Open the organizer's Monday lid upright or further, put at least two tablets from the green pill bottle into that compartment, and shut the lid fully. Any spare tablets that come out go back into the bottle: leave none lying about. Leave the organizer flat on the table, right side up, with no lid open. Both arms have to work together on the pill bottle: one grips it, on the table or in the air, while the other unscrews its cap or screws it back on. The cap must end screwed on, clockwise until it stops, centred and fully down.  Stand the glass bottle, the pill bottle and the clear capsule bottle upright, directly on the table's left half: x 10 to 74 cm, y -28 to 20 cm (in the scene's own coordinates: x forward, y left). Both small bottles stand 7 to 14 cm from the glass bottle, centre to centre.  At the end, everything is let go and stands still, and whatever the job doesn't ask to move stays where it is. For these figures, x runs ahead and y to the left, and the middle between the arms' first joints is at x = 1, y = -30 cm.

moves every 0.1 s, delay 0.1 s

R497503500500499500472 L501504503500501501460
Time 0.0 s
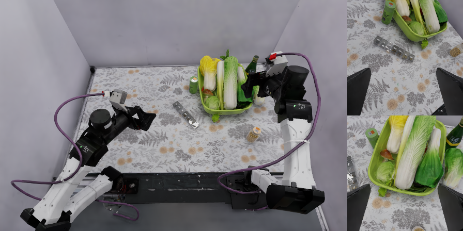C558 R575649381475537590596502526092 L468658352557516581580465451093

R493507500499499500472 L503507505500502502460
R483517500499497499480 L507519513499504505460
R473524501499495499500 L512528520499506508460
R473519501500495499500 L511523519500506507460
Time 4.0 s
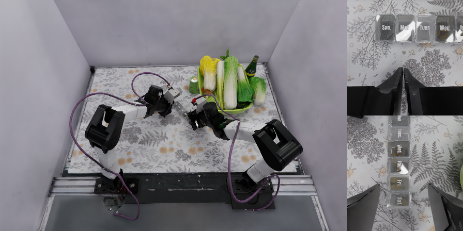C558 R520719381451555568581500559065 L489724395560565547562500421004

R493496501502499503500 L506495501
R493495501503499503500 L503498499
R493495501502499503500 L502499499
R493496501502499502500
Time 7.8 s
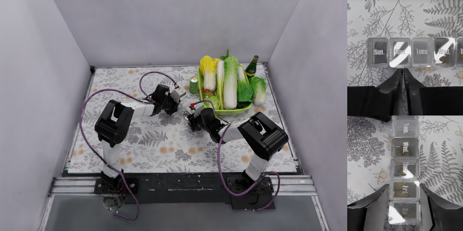C558 R517727383449550570581500559040 L497728400562564545559500420004

R501504497 L502491504
R501504497 L502492504
R501504497 L502492504
R501504497 L501492504
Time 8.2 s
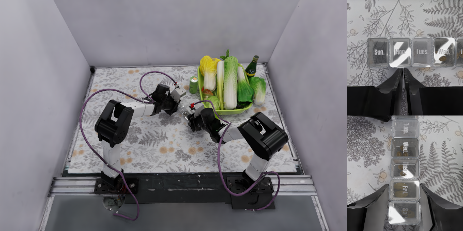C558 R517727383449550570581500559040 L497728400561565545560500420004

R501504497 L502492504
R501504498 L502492504
R501504498 L502492504
R501504498 L502492504
R501504498 L502492504
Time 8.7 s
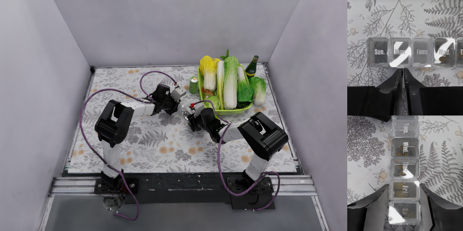C558 R517727383449550570581500559040 L497728400561565545560499420004

R501504498 L502493503
R501504498 L502493503
R501504498 L502493503
R501504498 L502493503
R501503498 L502494503
R501504498 L502494503
R501503498 L502494503
R500503498 L502494503
R500502498 L502494503
R500502499 L502494503
R500502499 L502495502
R500502498 L501498502
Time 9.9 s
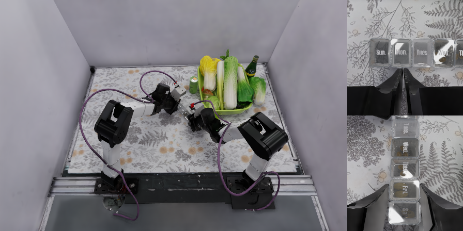C558 R517727383449550570581500559040 L498726400561564547561500421004

R500501498 L499504499
R500501498 L494513495495500503500
R501502499 L490518492493499504500
R501502499 L490518492493499504500
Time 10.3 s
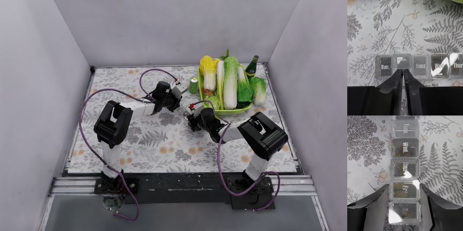C558 R516727383448550569580499560040 L501722403564558550560503420004

R501502499 L491517491493500504500
R501501499 L493516491494500504500
R501502499 L494514493495500503500
R501502499 L495511496497500502500
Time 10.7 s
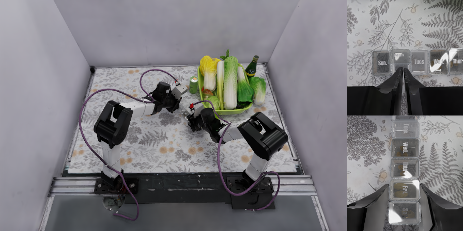C558 R516727383448550569580499560040 L500723401563561548560501420004

R501502499 L497509497
R501501499 L498508499
R501501499 L498507499
R501501499 L499506500500500500500
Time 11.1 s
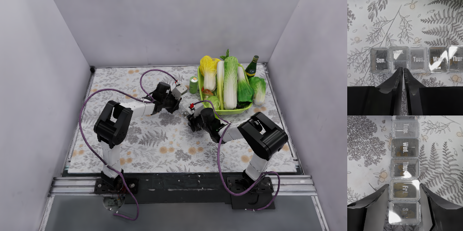C558 R516727383448550569580499560040 L499724400562562547560500420004

L500504502501500498500
L503498506504499495500
L507493510507499491500
L513488514510499488500
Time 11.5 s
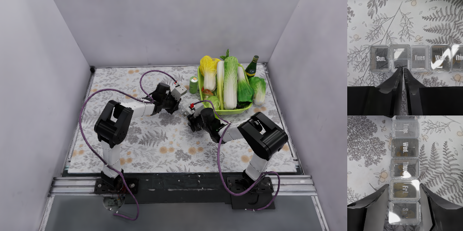C558 R516728383448550569580500560040 L499725401562562547560500420004

R502501500 L517485517511499486500
R501501500 L522482519509500486500
L524481518508500488500
L521482514505501491500
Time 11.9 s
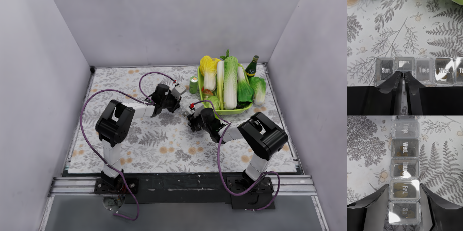C558 R516728383448550569580500560040 L501725404566554552561501421004

L522474514505501492500
L522465516505501493500
L520464512505501494500
L516469508503501495500
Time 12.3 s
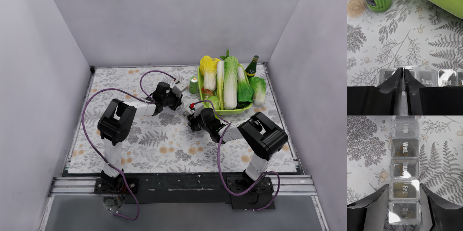C558 R516728383448551569580500560040 L504721408568549555562501422004

L512480501501501497500
L510485498
L511485499501501497500
L511483500502501496500
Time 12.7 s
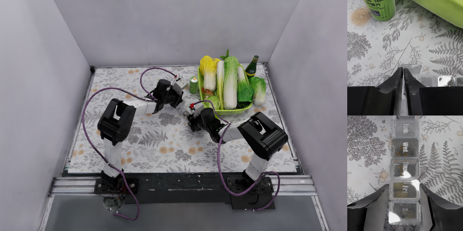C558 R516728383448551569580500560040 L505719409568549555562501422004

L512482501502501496500
L512482501502501496500
L511483501502501497500
L508487500502501497500
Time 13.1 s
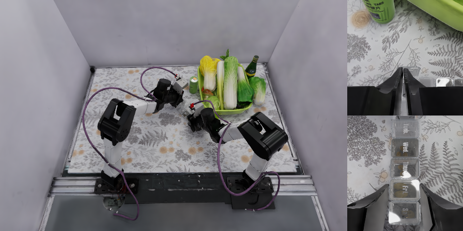C558 R516728383448551569580500560040 L506718410568548555562500422004

L504492499
L501494499
L500495500
L500495500
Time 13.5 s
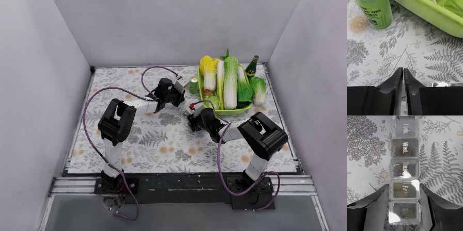C558 R516728383448551569580500560040 L507717410569547555562500422004

L500495500
L500495500
L499496500
L499497500
hold
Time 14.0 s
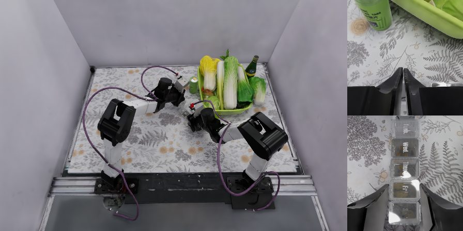C558 R516728383448551569580500560040 L508715410570546555562500421004

L499502500
L499504499
L498505499
L498504499
R501501499499500500525 L497501502
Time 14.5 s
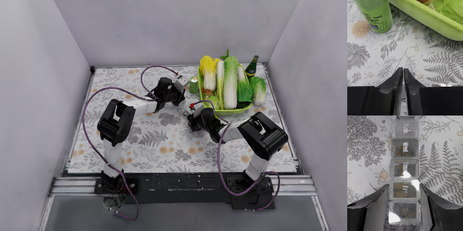C558 R516728383448551569580500560040 L508714410570545555562500421004

R501501499499500500525 L496497506
R501500499500500500523 L494491513500502500540
R497493504503500502500 L493486520500504499540
R496489504503500503500 L494485528502509496540
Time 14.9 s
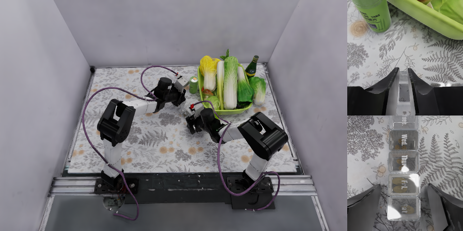C558 R518729382450554568581500559063 L508714410571545554561499420028

R497484504503500502500 L494492532503513493531
R497470504502499502500 L496509529503518491526
R497456504502499502500 L500524526501523490514
R495445507501500504511 L504526524502526489500
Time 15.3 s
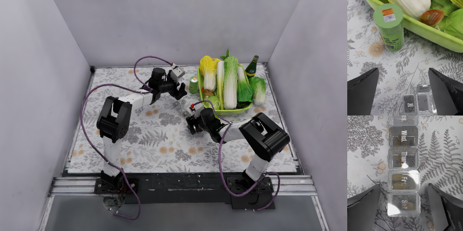C558 R519730380452558566581500559064 L506706419580535549553499415072

R490434514503502508511 L506517525505527487500
R484428523502505514508 L507509524507527485500
R482434528506506516500 L505505515506521489500
R482438528503509519500 L504508514505521489500
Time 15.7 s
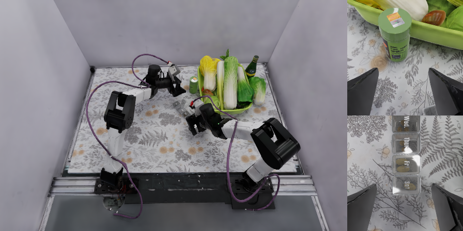C558 R520724376456568558581503558075 L507710428592523531533497406072

R483441528500511521500 L503515512504519490500
R482436531497514523500 L504520517504520490500
R480436534503512522500 L500525511501514493500
R480439531502512522500 L500535505497510496500
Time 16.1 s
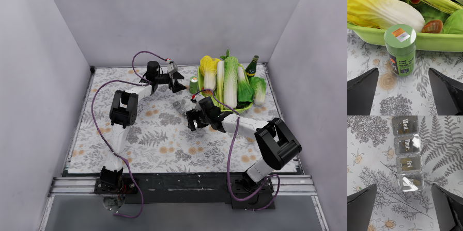C558 R520720376457574552586516548075 L509710433598511515515503401072

R481443529499513522500 L502539501496506498500
R482439530496516524500 L504535503497504499500
R482435533496518525500 L504535503497502500500
R484436529495518524500 L501529501496501500500
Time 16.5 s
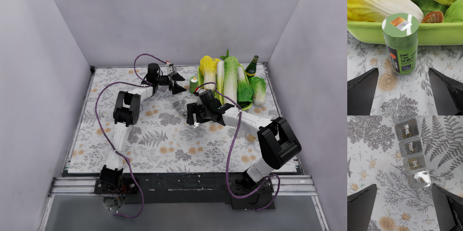C558 R519714377457577547589530534075 L510716434599507509509503400072

R486438525493518523500 L500522502496500500500
R487437524493519522500 L499518502496500500500
R489437523493519521500 L499518502496500501500
R490437522493519521500 L498520501495500501500
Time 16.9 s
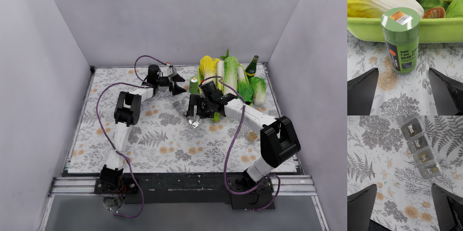C558 R519706377457581540590543510075 L510718434599507509509504400072

R490438522493519521500 L498520501495500501500
R491439521493520520500 L498519501495500501500
R492439520493520520500 L499515500496500501500
R493439518493520519500 L500507500
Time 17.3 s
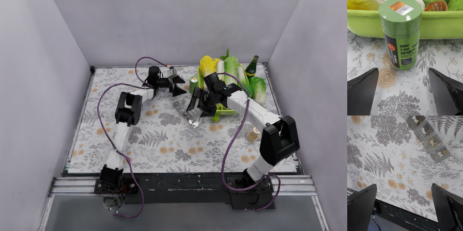C558 R519697376456584532585550485075 L510722435599507508508501400072

R495439517494521519500 L500499500
R496439516494521518500 L500496500
R497440514494521517500 L500497500
R498440515494520517500 L500498499
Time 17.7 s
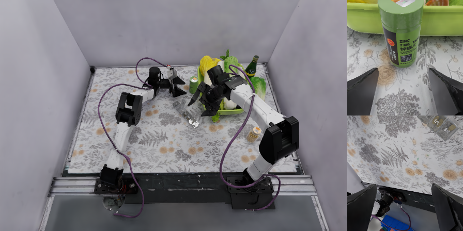C558 R520688374456586525576551459075 L510723435599508508508500400072

R498444515496519516500 L500497500
R497451516499516514500 L500497500
R496456516501514513500 L500497500
R495458518504512513500 L500497500
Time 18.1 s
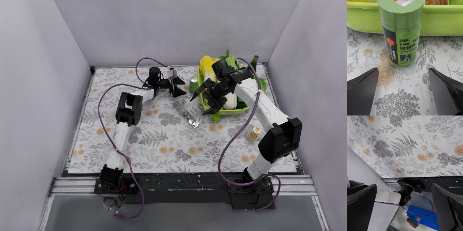C558 R522680371455587518564546439075 L510724434599508508508499400072

R495459521506510512500 L500497500
R495459522508509512500 L500497500
R494460523509508512500 L500497500
R495461523509508511500 L500497500
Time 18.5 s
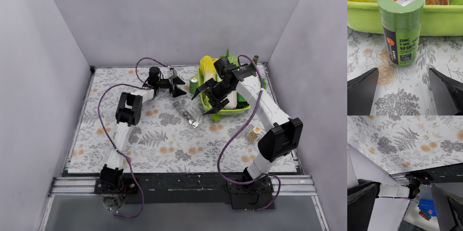C558 R523676369454588513557541429075 L510724434599508508508499400072

R495462523509508511500 L500497500
R495463524511507511500 L500497500
R494467524513505510500 L500497500
R494469524515504509500 L500498500
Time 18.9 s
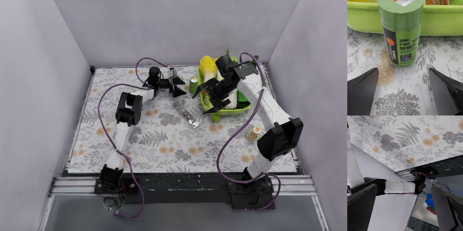C558 R523674368453588511552537423075 L510724434599508508508499400072

R493469526516503509500 L500498500
R493469527517502509500 L500498500
R493469527518502509500 L500498500
R493472526517501509500 L500498500
